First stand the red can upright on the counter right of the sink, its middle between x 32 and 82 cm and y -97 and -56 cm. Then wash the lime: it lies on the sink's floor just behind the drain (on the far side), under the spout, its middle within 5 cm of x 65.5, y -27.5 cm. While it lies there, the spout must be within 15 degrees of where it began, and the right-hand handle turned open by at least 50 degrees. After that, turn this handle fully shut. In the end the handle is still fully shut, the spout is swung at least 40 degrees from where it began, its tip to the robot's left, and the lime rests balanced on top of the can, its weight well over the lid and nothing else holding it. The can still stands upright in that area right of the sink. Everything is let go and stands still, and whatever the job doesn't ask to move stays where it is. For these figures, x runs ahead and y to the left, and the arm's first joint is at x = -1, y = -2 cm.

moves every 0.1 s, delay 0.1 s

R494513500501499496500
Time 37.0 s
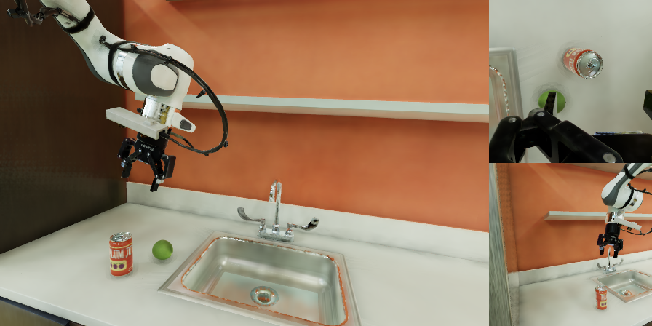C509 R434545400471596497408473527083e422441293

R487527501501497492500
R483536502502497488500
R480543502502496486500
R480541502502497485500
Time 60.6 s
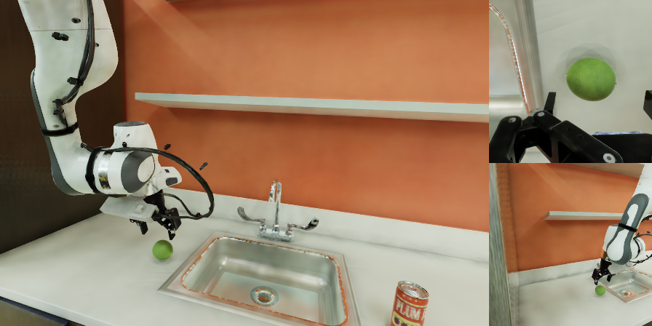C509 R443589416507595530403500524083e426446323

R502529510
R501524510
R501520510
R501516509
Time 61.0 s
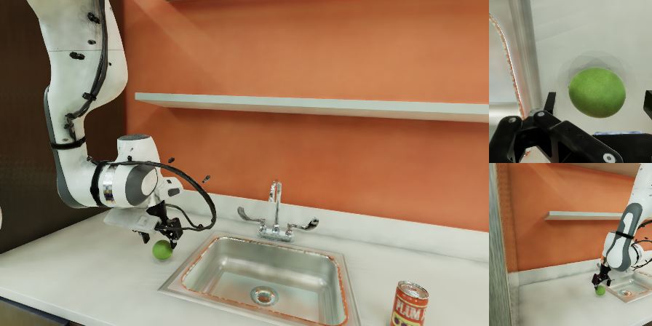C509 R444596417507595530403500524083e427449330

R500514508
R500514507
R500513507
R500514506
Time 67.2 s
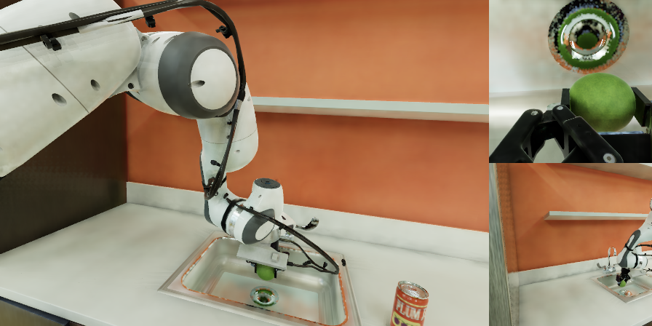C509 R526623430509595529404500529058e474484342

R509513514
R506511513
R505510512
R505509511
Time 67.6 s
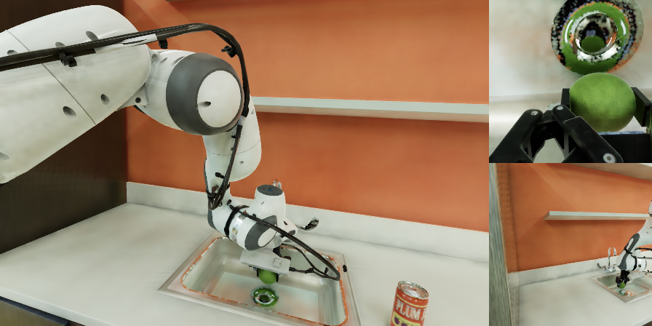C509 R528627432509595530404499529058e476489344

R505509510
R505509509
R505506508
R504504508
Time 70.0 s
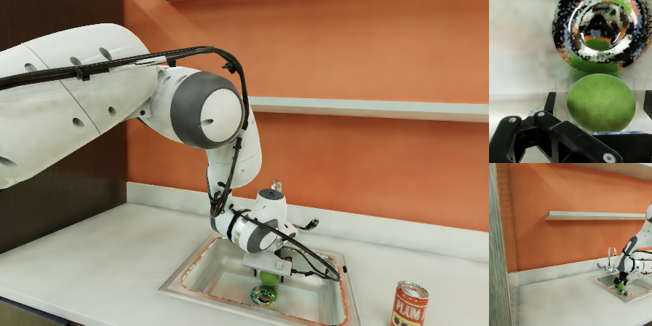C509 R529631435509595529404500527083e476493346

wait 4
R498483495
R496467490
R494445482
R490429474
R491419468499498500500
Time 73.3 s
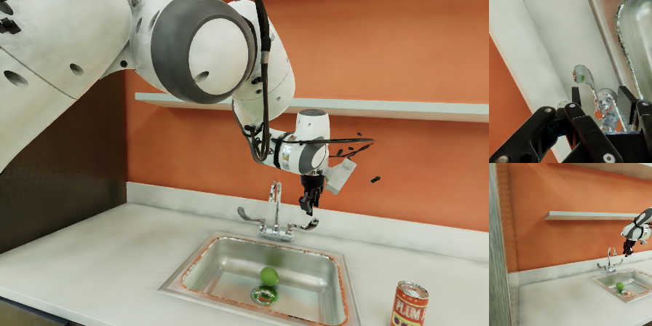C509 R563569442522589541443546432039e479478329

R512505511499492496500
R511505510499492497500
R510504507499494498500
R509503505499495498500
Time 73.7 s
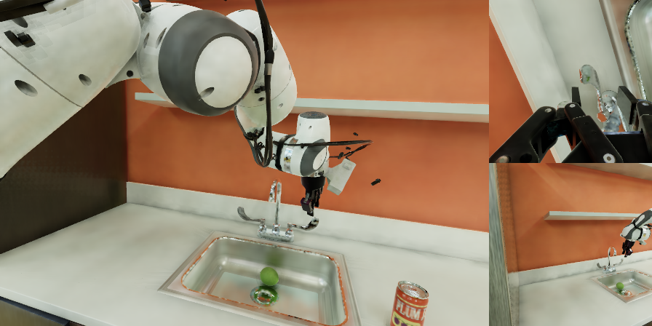C509 R564570445522588542447547429039e480480330

R508502503499496498500
R507501502499497499500
R507501502499497499500
R507501501499497499500
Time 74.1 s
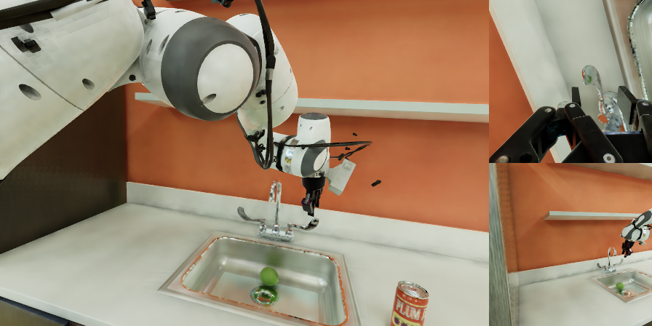C509 R564571445522588542449547428039e480481331

R507501501
R505501500
R503501499
hold
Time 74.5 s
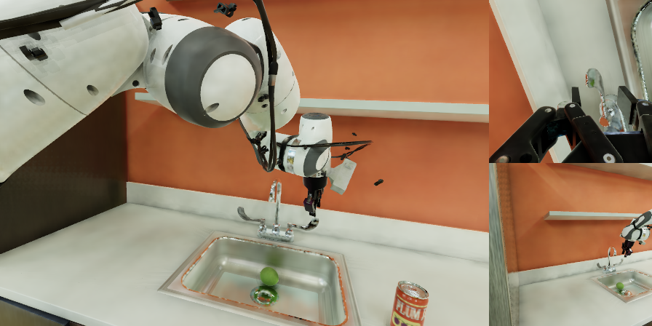C509 R566571446522588541451547426039e481483331

hold
hold
R498499500
R498499500
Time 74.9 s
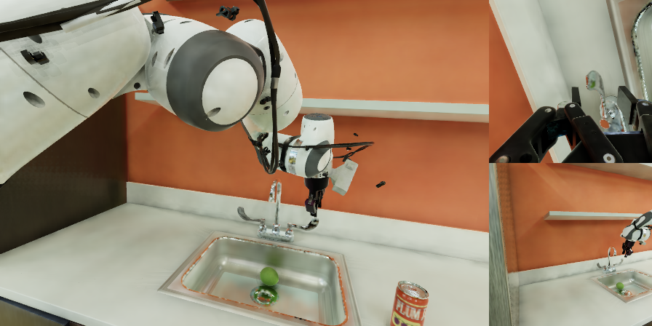C509 R567571446521588542451547427039e482484330

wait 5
R502510504
R505520509
R508529514500499499500
R512536520
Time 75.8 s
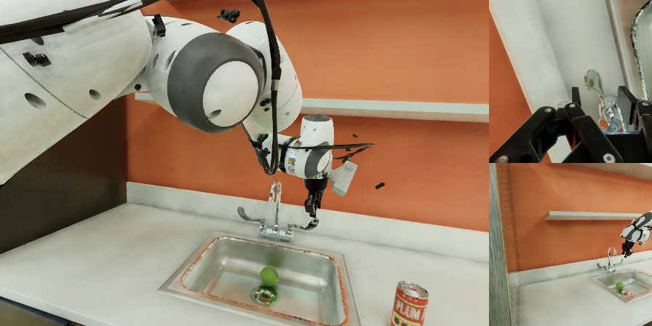C509 R566573446521589542451546426039e482485331

R514536522
R515533522500499498500
R510523511502506501500
R504513500503513504500
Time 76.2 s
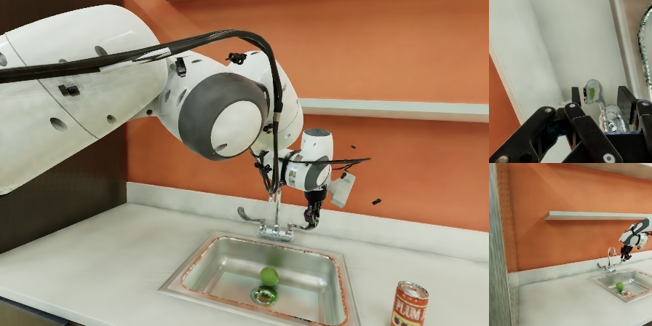C509 R568583450520589541451546426039e484492335

R498504491505520507500
R493499486506524509500
R486498482507526510500
R480498478506527511500
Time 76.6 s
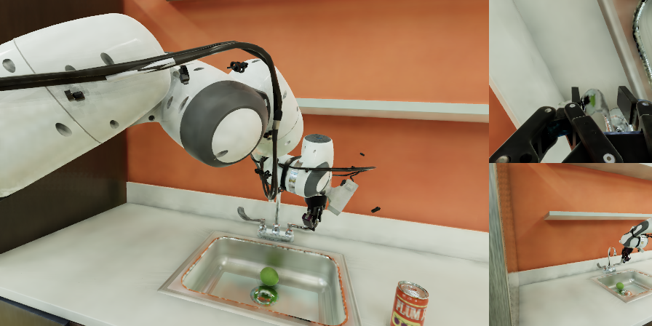C509 R568585449520588542437545436039e484494335

R476498475506528512500
R473498475505528513500
R471499476505528513500
R469499478505528512500
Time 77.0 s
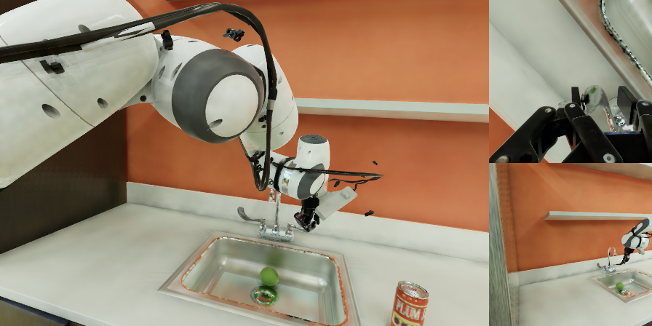C509 R564585445520588543419540457039e482487334

R468499481505528512500
R469499483505526511500
R475498486504521508500
R478498488504518507500
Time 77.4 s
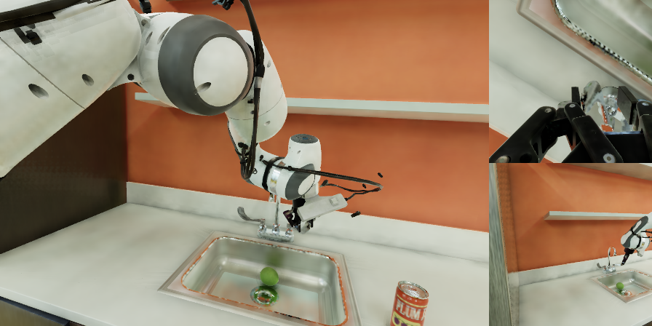C509 R556586442520588542407531479039e478481333

R482498489503517506500
R484498490503516506500
R485498491503515505500
R487498492503513504500
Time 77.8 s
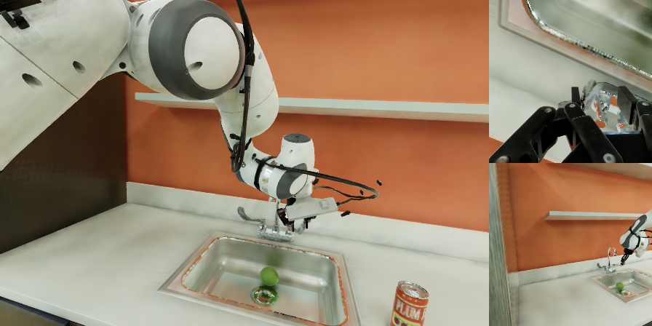C509 R552585441520589542404525493039e475477334

R487498493503512504500
R487498493503513504500
R490498493502510503500
R492498493501508502500
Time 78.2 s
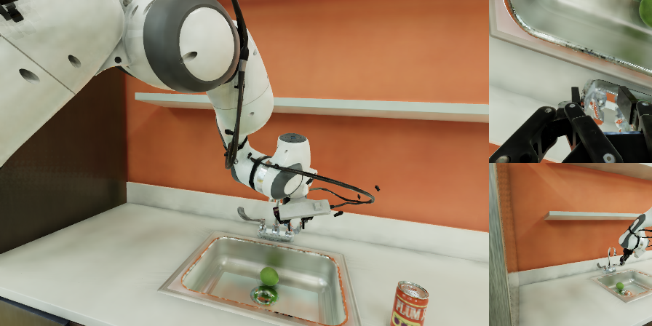C509 R549585441520589542402521502039e474476334

R495498494501506501500
R497498494501505500500
R497498494501505500500
R497498494501504500500
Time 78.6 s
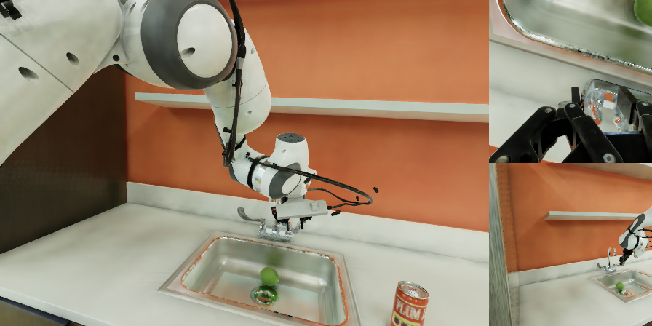C509 R548585441520589542402520504039e473475334

R497498495501503500500
R498498496
R499498498
hold
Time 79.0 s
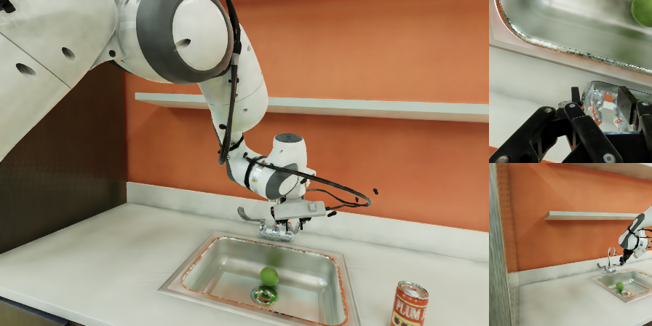C509 R547585439521588542402520507039e472473334

hold
hold
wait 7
R508501501498493496500
R515501501497487493500
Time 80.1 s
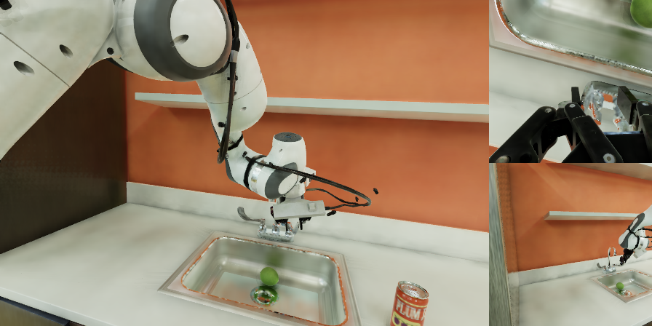C509 R547585439521588542402520507039e471473334

R523501502495480490500
R529502503494476489500
R532504505493474489500
R533505507493474489500
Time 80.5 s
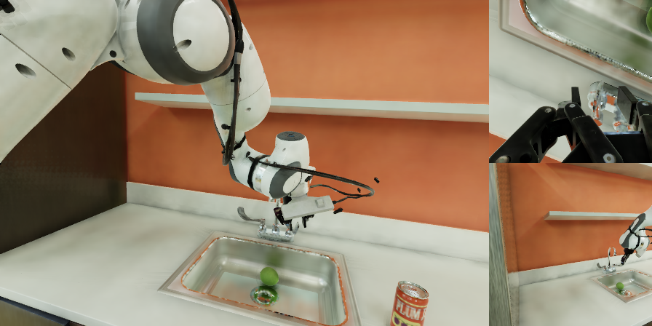C509 R551584439523588542405529490039e473474334

R532504510494473489500
R531504513494473489500
R531504516494473489500
R531504518494473488500
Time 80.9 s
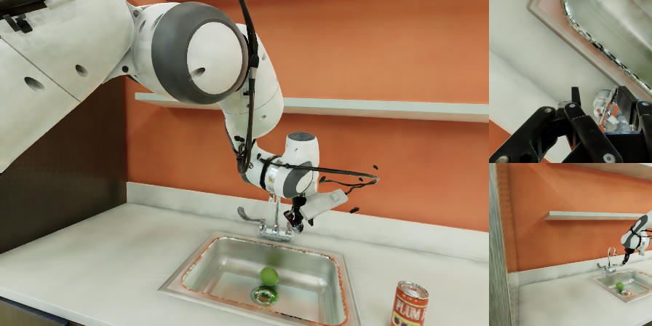C509 R558584441522588541414538465039e477479333

R530503520494473488500
R529503521494474488500
R527503522494475489500
R525503520495478490500
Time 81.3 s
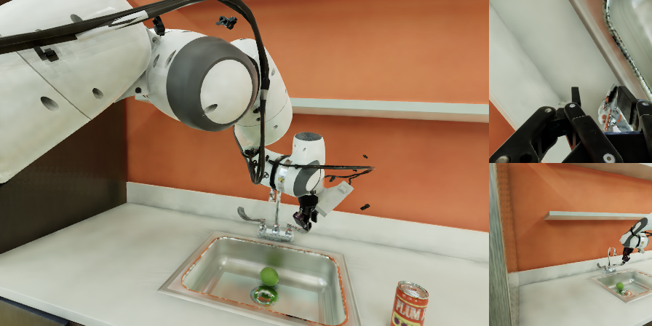C509 R563584445522588541429544445039e480485335

R523503518496481492500
R518503512497487494500
R516503511498489495500
R514503510497490495500
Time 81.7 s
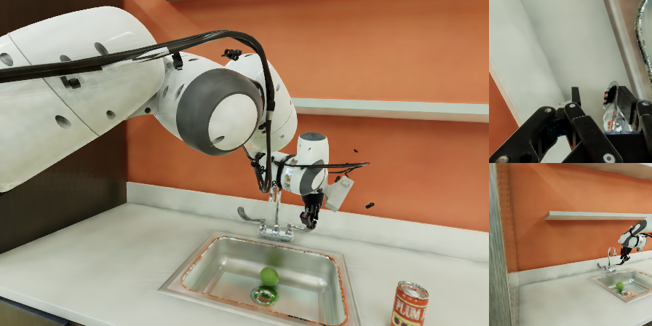C509 R567584451522588542445546430039e483492337

R513503510497489495500
R513503510497489495500
R513502510497489495500
R512502508498491496500
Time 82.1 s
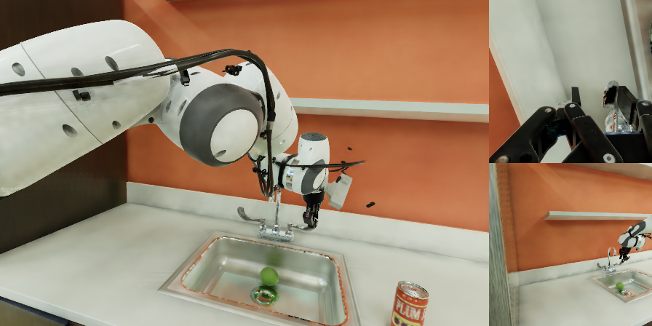C509 R568584453522588542453547425039e483495338

R511502505498494497500
R510502503499496498500
R509502501499497499500
R509502500
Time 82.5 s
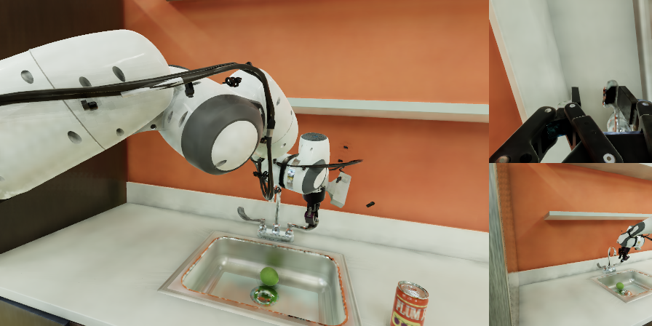C509 R569584455522588542459547422039e483498339

R509502499
R509502499
R508502499
R507501500
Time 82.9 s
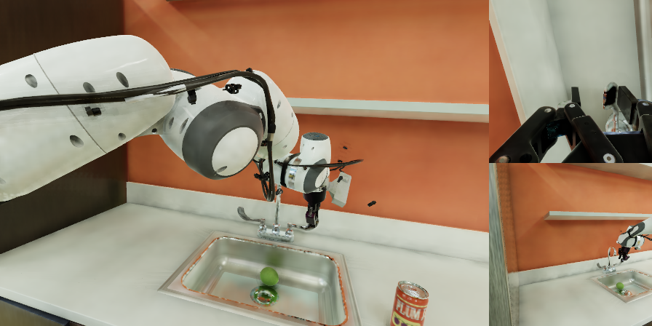C509 R569585455521589541461546420040e484499340

R506500500
R504499501
R502498502
R500497503
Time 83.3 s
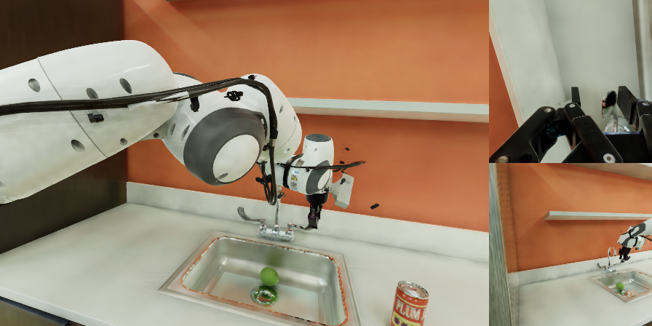C509 R571586454520589541461546420040e484501339

R500497503
R500497503
R500497503
R500497503
R500497503
R500497503
R500497503
R496483494501502500500
R492469486502504501500
R484453478503508503460
R475440470504512504460
R461441472506518508463
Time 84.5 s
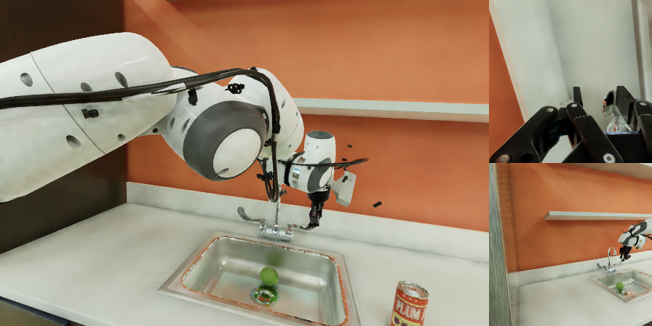C509 R572581453521588543458548423031e484497337

R448449475507521510473
R439466475507524513483
R437479473506525515492
R439485471506526515500
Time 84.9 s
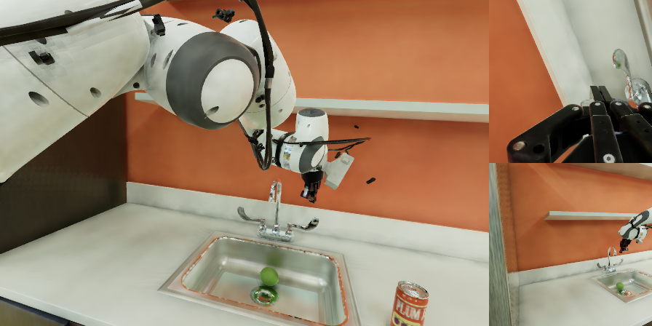C509 R563564454524584549443553437000e480482332

R442486469506527515500
R441487469506527514500
R440489469505527513500
R442494469503524512500
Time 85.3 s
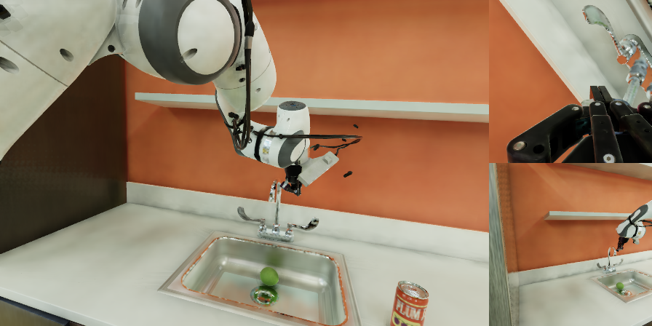C509 R549559454524581553425550457000e473471330

R446498468501521511500
R452500471501520511500
R454502476501520511500
R457503483501521512500
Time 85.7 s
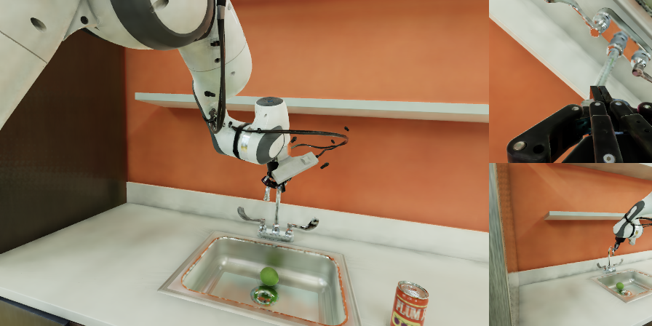C509 R538557454525581553416545470000e465464330

R460504488501520511500
R469503487501517509500
R475503489501515508500
R480502489501514508500
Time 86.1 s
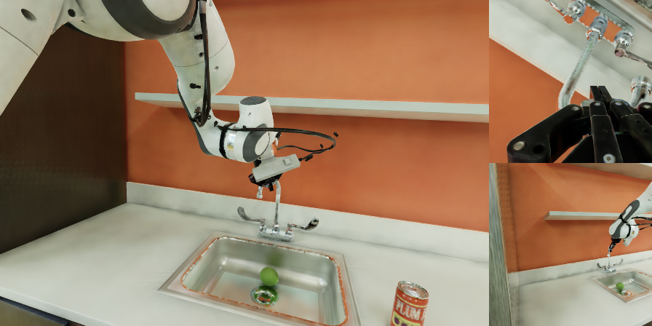C509 R527557457525582552409538485000e458462333

R483501488501513507500
R485500489500512507500
R487499489500511506500
R489498488500509505500
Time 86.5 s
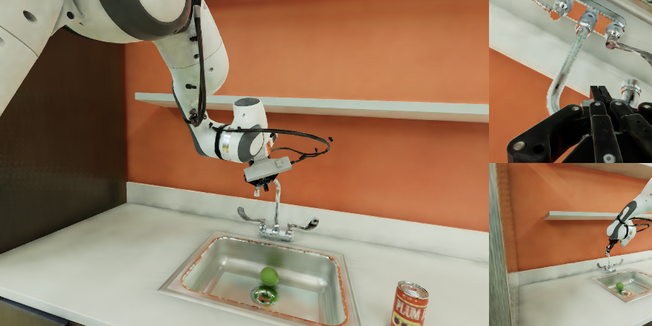C509 R523558459525582551406534492000e456462335

R490497489500509505500
R491497490500509505500
R491496491500509505500
R492497490500508505500
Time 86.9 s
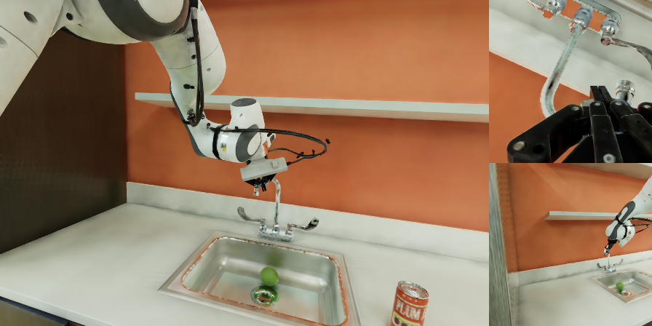C509 R522558461525582551405532496000e455462336

R493497489500507504500
R495497487500507504500
R496498486499506504500
R496498486499506503500
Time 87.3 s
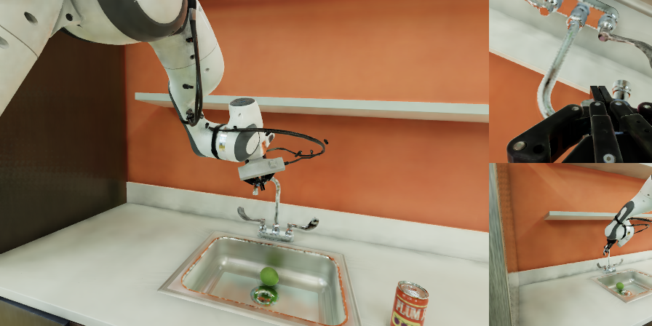C509 R521558462525582551405531498000e455462336

R496498486499506503500
R496498486499505503500
R496499486499503502500
R497500487
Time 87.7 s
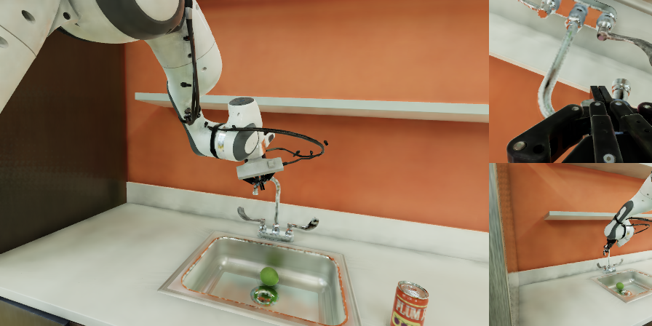C509 R520557461526582551404529502000e454461336

R499501489
R500503492
R501503496
R501502500
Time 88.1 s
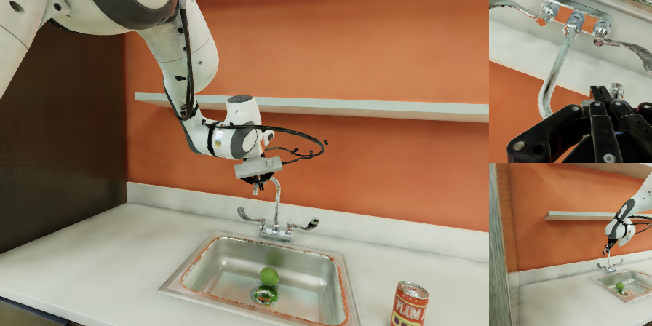C509 R520557458526583550404528503000e452459335

R501501502
R502501502
R502500502
R502500502
R502500502
R502500502
R502500502
R502500502
R501500502
R501500503
R501500503
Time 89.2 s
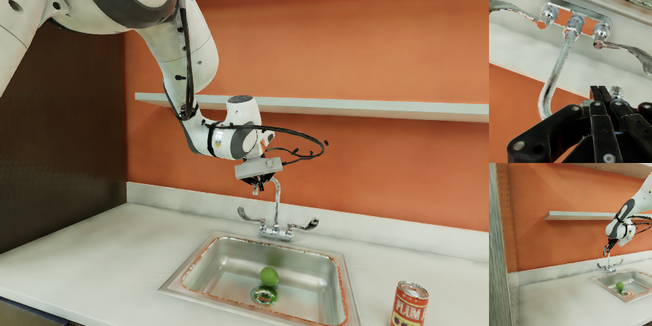C509 R520557457526583550404528503000e452459334

R500501503
R500501503
R500502502
R501501502
R501501501
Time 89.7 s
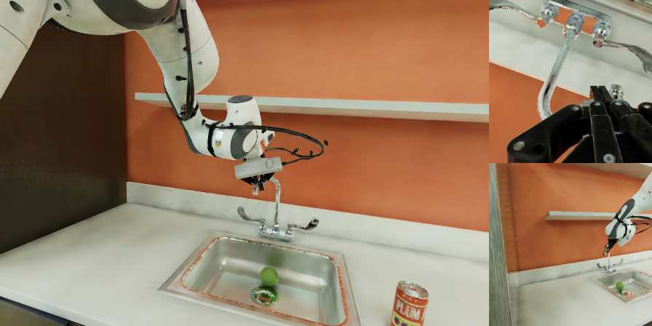C509 R520557458526583550404528503000e452459335

hold
R501503485
R501505470499500501500
R501506459
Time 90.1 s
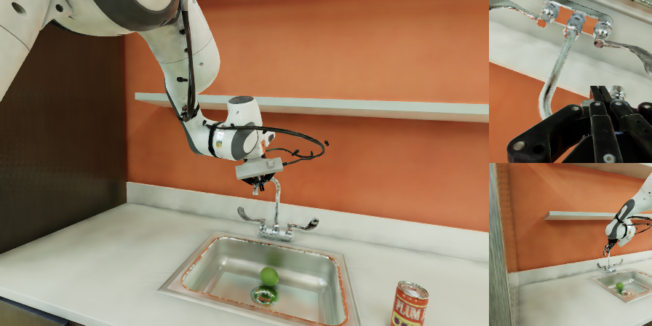C509 R520558458526583550404528502000e453460335

R502514453498503503540
R501519452496505505540
R500523455495506507540
R500530459494506509540
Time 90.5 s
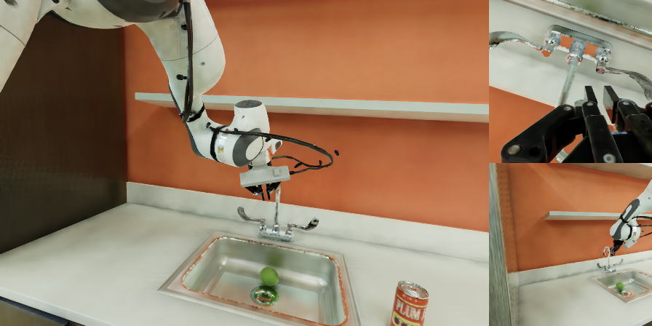C509 R524564447523585547403524504016e455458331

R501534463493507511540
R502537466493507512540
R503541472494507511540
R504544477494507510535
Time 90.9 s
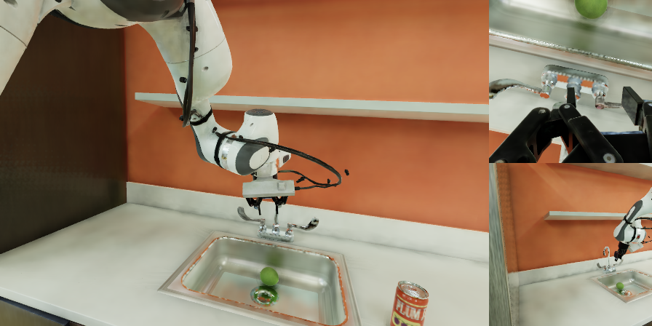C509 R525574437516590539401514509052e458459329

R505546481495507510526
R505547486496507509517
R507548490496508507508
R507548492496508506500
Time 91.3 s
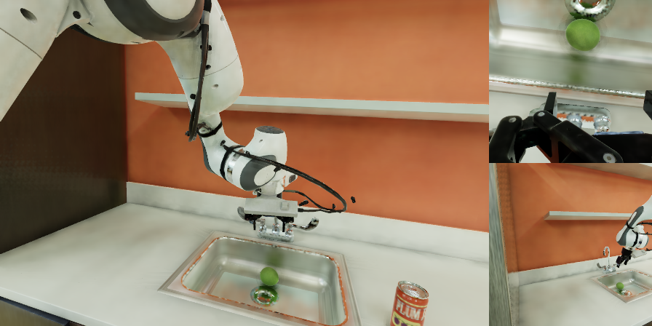C509 R526587431510594534401505514083e463464331

R506548496497508505500
R505544500498508503500
R504538503499508502500
R504531505500507500500
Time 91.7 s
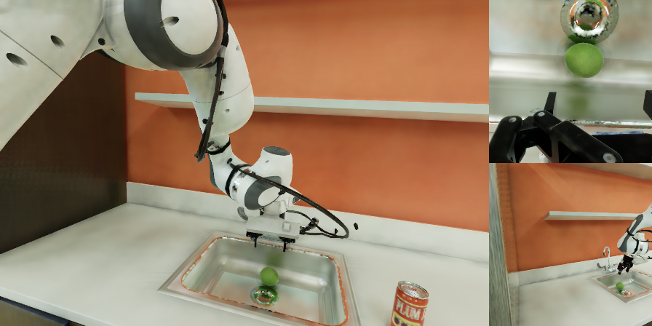C509 R527601428505595530402500518083e468471335

R504523505500506499500
R504518505500506498500
R504515504500506498500
R504512504500505498500
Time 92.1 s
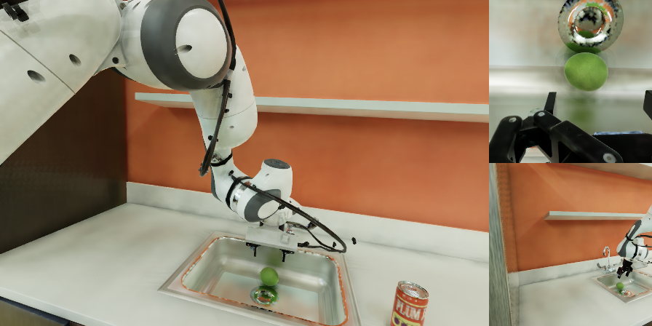C509 R527609429505595530402498521083e471476337

R503511503500505498500
R504510503500505498500
R503510502500505498500
R503510502500505498500
